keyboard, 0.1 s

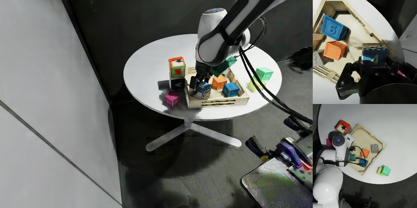R 177 503 583, 0 100 0, -74 0 -67, 88. Camera 568, -6 71 70, 100 9 0

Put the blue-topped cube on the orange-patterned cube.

> r1 x4
